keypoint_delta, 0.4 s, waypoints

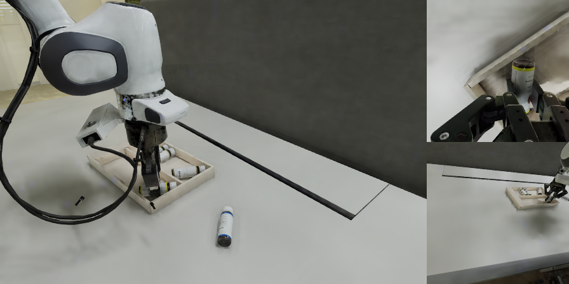R -132 337 457, 0 100 0, -17 0 98, 24. Camera 356, -1 45 89, 100 2 0

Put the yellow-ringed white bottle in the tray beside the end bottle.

R500499500497501519504501481
